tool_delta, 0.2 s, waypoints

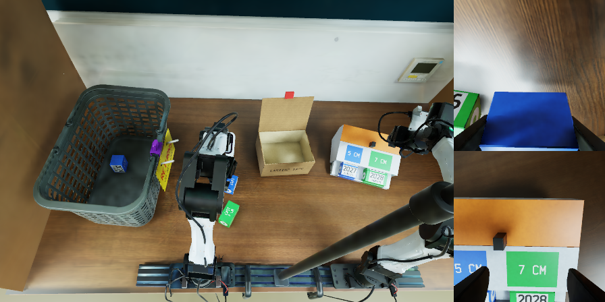R 610 725 516, 15 82 55, 97 0 -26, 60. L 37 880 427, 24 96 -12, 30 4 95, 57. Camera 940, 3 84 54, 100 -4 0

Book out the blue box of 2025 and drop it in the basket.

R500500500500500500500 L498505486495501501495
